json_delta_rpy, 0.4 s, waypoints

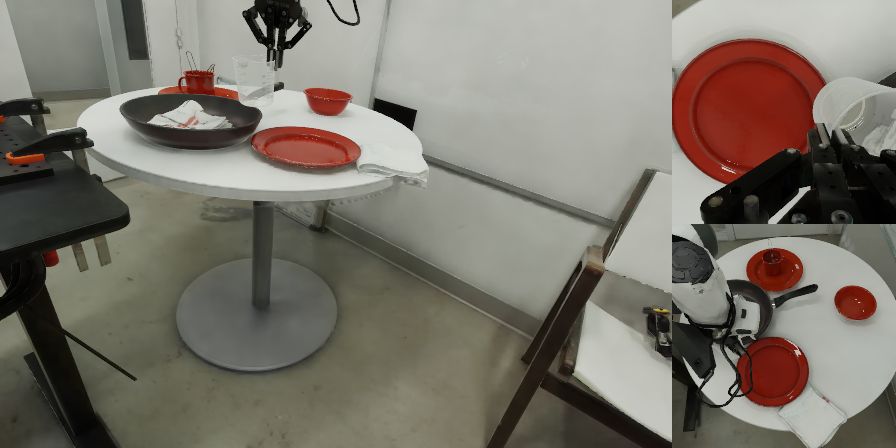R 539 -176 198, 0 5 -100, -64 76 4, 4. Camera 26 -760 307, 69 51 -51, 65 -75 13

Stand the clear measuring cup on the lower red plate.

{"arm": {"position": {"x": 113.0, "y": -37.8, "z": -60.2}, "rotation": {"roll": -0.1, "pitch": 2.9, "yaw": 0.3}, "grip": 0.00}}
